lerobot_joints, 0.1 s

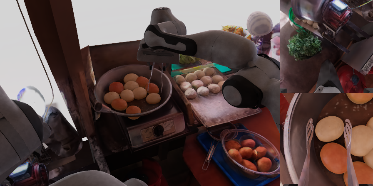R joints 25 47 -4 -56 7 97 -93, 680 5 277, -12 4 -99, 34 94 -1, 55. L joints 32 -59 15 -153 13 95 35, 154 512 408, 0 -1 -100, 75 -66 0, 78. Camera -242 279 983, 72 -15 -67, -20 -98 0
{"right_j1.pos": 25.3, "right_j2.pos": 46.8, "right_j3.pos": -3.5, "right_j4.pos": -55.8, "right_j5.pos": 7.3, "right_j6.pos": 96.9, "right_j7.pos": -93.4, "right_grip.pos": 70, "left_j1.pos": 31.9, "left_j2.pos": -59.1, "left_j3.pos": 15.1, "left_j4.pos": -153.3, "left_j5.pos": 12.8, "left_j6.pos": 94.7, "left_j7.pos": 34.7, "left_grip.pos": 100}

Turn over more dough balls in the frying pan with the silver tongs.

{"right_j1.pos": 23.5, "right_j2.pos": 50.9, "right_j3.pos": -2.4, "right_j4.pos": -48.8, "right_j5.pos": 9.1, "right_j6.pos": 91.5, "right_j7.pos": -94.0, "right_grip.pos": 70, "left_j1.pos": 31.9, "left_j2.pos": -59.1, "left_j3.pos": 15.1, "left_j4.pos": -153.3, "left_j5.pos": 12.8, "left_j6.pos": 94.7, "left_j7.pos": 34.7, "left_grip.pos": 100}
